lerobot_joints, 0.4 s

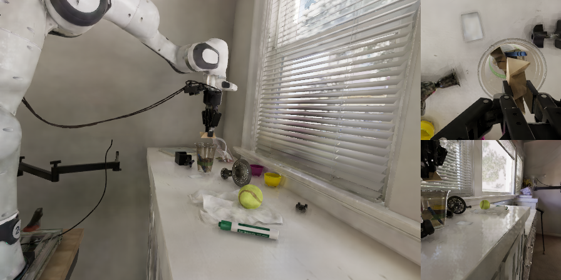R joints 33 15 -7 -92 2 106 19, 567 285 155, -1 -1 -100, -12 99 0, 20. Camera 310 -578 246, 29 95 -13, 96 -28 9
{"j1.pos": 32.7, "j2.pos": 14.7, "j3.pos": -6.9, "j4.pos": -91.9, "j5.pos": 1.5, "j6.pos": 105.8, "j7.pos": 19.3, "grip.pos": 23}

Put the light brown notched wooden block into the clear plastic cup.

{"j1.pos": 32.8, "j2.pos": 15.2, "j3.pos": -6.7, "j4.pos": -97.8, "j5.pos": 1.6, "j6.pos": 112.7, "j7.pos": 19.4, "grip.pos": 0}
